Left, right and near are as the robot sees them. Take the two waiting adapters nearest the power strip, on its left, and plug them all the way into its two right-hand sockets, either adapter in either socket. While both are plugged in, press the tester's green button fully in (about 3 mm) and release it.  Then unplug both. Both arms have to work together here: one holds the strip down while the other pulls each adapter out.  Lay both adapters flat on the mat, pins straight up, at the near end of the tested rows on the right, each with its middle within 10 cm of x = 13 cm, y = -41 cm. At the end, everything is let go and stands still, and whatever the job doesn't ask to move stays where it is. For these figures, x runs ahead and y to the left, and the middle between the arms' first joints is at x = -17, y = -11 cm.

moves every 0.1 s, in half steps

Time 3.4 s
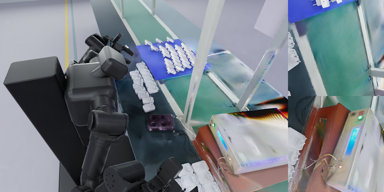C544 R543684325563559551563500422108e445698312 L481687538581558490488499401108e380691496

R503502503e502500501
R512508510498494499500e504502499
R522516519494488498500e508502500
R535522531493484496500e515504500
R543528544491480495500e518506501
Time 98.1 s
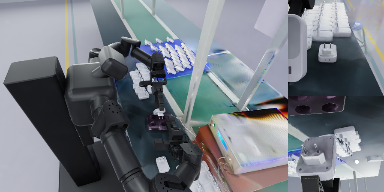C544 R535708416489528595508405529040e506651295 L524708424512551415484585549082e465659533

R507464477515502506500 L518478495466492501490
R506464479515502504500 L516476494466492501490
R506466479515504504500 L516478494467492499490
R504468480515504504500 L514478494467492499490
R503466482515502504500 L514478494465494500490
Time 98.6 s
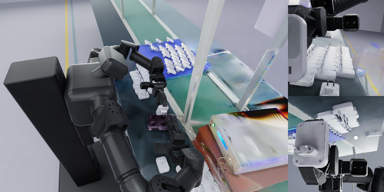C544 R536697411490511599514402512040e504650294 L528700421519518404483597515082e462665532

R503466484515502506500 L512478493465494498490
R503468484515502506500 L514478494467492499490
R501482490508502502500 L507488496481496501490
R501498496
hold
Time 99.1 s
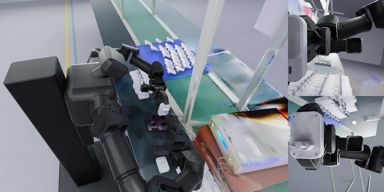C544 R536692408491502600517401504040e503650293 L530696420523500403483598496082e462670530

hold
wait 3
R495498509
R488498519
R485496523
R485498523
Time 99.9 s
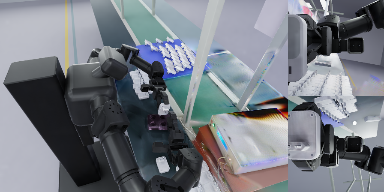C544 R535692412491503600516401504040e503650293 L530696420523500403483598496082e462670530

R484498525
R482498526
R482498526
R482498526499498502500
R484498525
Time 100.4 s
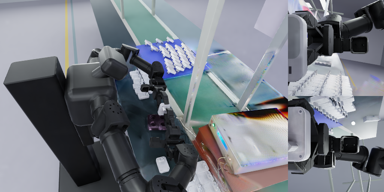C544 R531691418491504600516401505040e504651293 L530696420523500403483598496082e462670530

R488496519
R490498514
R493500508500500500461
R497500503500500500461
R498500501500498500471
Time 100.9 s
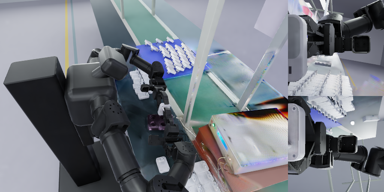C544 R530691420491504600516401505014e504651294 L530696420523500403483598496082e462670530

R498500501500498500487
R498500501500500500487
R499498502500500500487
R500498500 L500500500500500500524
L500500500500500500524
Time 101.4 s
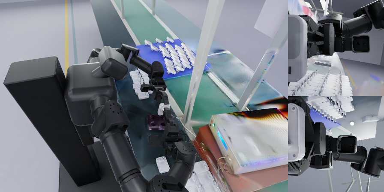C544 R529691420490504599516401505014e504651294 L530696420522500403483598496090e462670530

L500500500500500500519
L500500500500500500509
hold
hold
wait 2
R503502488498500499490
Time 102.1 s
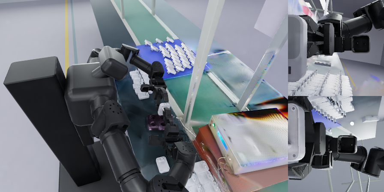C544 R529691420490504599516401505014e504651294 L530696420522500403483598496105e462670530

R505502476494500498490
R509504469492500498490
R511502470492500498490
R509504476492500498490
R509504476485500494490
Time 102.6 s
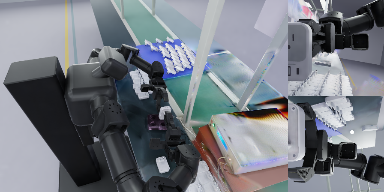C544 R531693413489512599514402513014e501648292 L530696420522500403483598496105e462670530

R510506472478498491490
R510502474479498492490
R511504476479500492490
R510506474476498491490
R507504475478498491490
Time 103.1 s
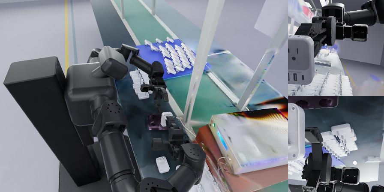C544 R533696407489534593507406535014e498644289 L530696420522500403483598496105e462670530

R509506478480498490490
R505510476478498491490
R507508477478498491490
R506510479478498491490
R508512479478498491490
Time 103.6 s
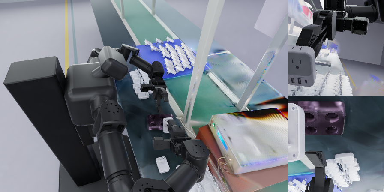C544 R534699401490554584499416554014e496641288 L530696420522500403483598496105e462670530

R506510479479498492490
R506512479479498492490
R506516481478498491490
R507514483478498491490
R507514483478498491490
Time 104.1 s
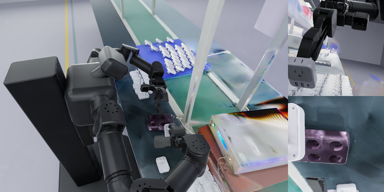C544 R536704395493571570491430571014e496640288 L530696420522500403483598496105e462670530

R504518485478498491490
R504518487479498492490
R504518487479498492490
R504520487478498491490
R503520488477498493490
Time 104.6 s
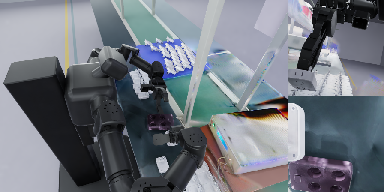C544 R538710390498585552486448584014e498641289 L530696420522500403483598496105e462670530

R503520490479496494490
R503522490479496492490
R503524490478498491490
R499514496487498496490
R499516498488498497490
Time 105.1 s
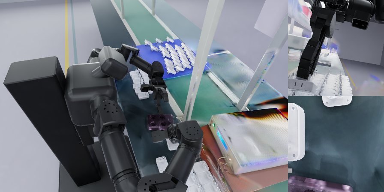C544 R538715387502592538481463591014e501642291 L530696420522500403483598496105e462670530

R503524488481498492490
R498528491477496493490
R497518495487498496490
R499518498487498496490
R501526490481500494490
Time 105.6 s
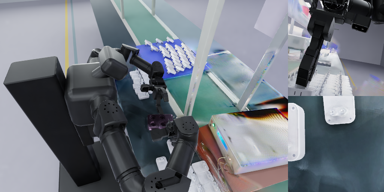C544 R540720384508597521478481596014e506644294 L530696420522500403483598496105e462670530

R497530495479498494490
R495522496485498496490
R494522498490496497490
R500528494488498497490
R498532493486500498490
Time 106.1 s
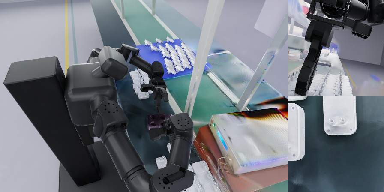C544 R540727383513599508476495597014e510647297 L530696420522500403483598496105e462670530

R497532495486498498490
R497522497492498498490
R496522499
R497526497
R495532494
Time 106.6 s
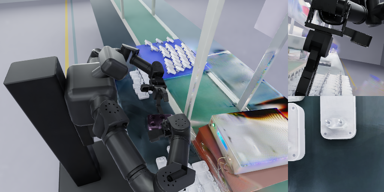C544 R540732382514599504475500597014e512649300 L530696420522500403483598496105e462670530

R497534495
R497534497
R497532497
R497524497
R497520497
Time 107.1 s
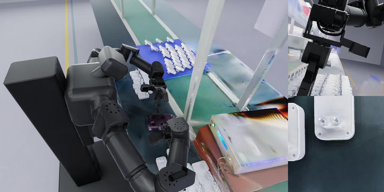C544 R540739381514599504475500597014e512651300 L530696420522500403483598496105e462670530

R498522499
R498520499
R496514499
R496508499499502502523
R498506499499502502523
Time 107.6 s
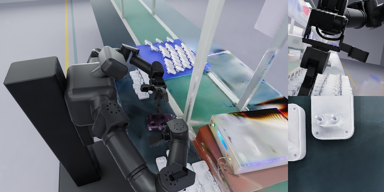C544 R540742381514599504476500597022e512652301 L530696420522500403483598496105e462670530

R498504499499500502519
R496502499500500500508
R496502499
R496502499
R499502498
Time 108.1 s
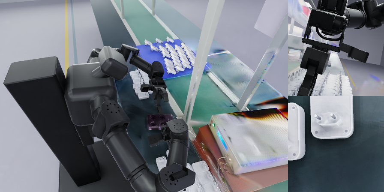C544 R540742381514599504476500597035e512652300 L530696420522500403483598496105e461670531

hold
R501476498 L496480515
R500452500 L492462529
R505420504 L489442545
R506404502 L485430552
R508408502501500498526 L487434550
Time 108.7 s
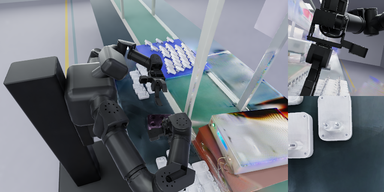C544 R539727381512599503476500597038e511648299 L528684430523500403482598496105e457664535

R508418502501500498526 L488442542
R507452504501498496519 L491468522
R508482502501498496507 L498490506
hold
hold
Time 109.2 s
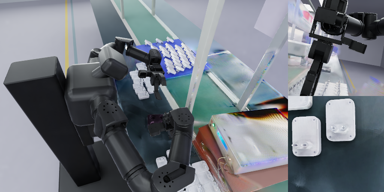C544 R540719381513599503475500597060e511645298 L527678434523500403483598496105e454661537

hold
hold
hold
hold
hold
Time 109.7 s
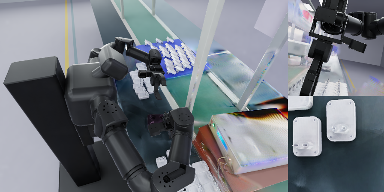C544 R540719381513599503475500597060e511645298 L527679434523500403483598496105e454661537

hold
hold
hold
hold
hold
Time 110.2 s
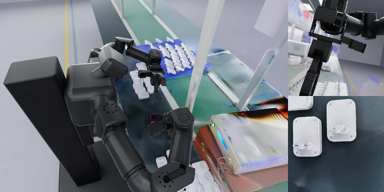C544 R540719381513599503475500597060e511645298 L527678434523500403483598496105e454661537

done
